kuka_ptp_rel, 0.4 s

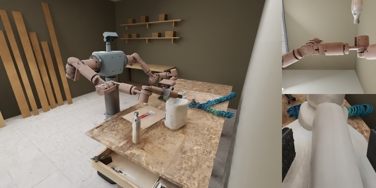R joints -28 95 92 -25 63 66 -91, 713 9 265, 34 86 -37, 94 -31 13, 58. L joints -123 -68 109 -77 -108 85 -103, 471 195 230, -8 -98 -17, 100 -8 1, 82. Camera 1063 -1011 662, -53 78 -34, 83 56 0

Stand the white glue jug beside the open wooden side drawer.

R: PTP_REL {A1 0.26, A2 -0.08, A3 -0.52, A4 0.55, A5 0.59, A6 -0.23, A7 -0.24}
R: GRIP(56.7)
L: GRIP(82.0)
